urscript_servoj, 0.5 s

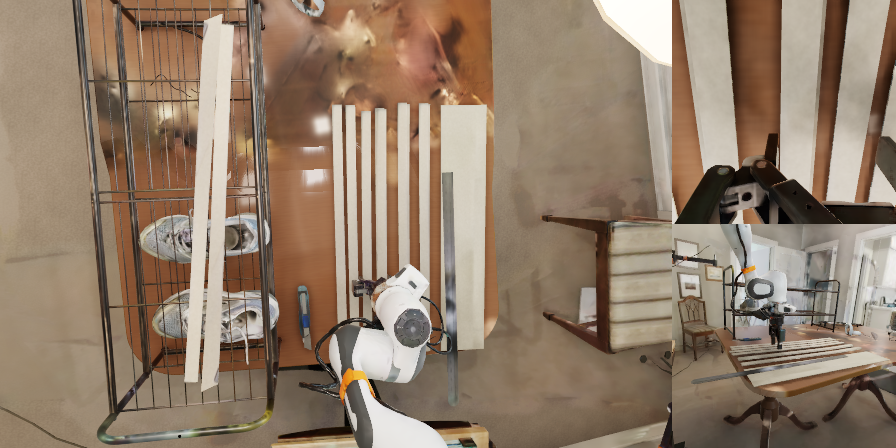R joints 18 32 -12 -128 19 161 -11, 547 37 17, 5 1 -100, -1 100 1, 74. Camera 792 244 1122, -9 -9 -99, 0 -100 9
servoj([0.3066, 0.5519, -0.2054, -2.2267, 0.3336, 2.8073, -0.1997])
rq_move(44)

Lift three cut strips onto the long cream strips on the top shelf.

servoj([0.3163, 0.5776, -0.2154, -2.2131, 0.3185, 2.8071, -0.2002])
rq_move(43)
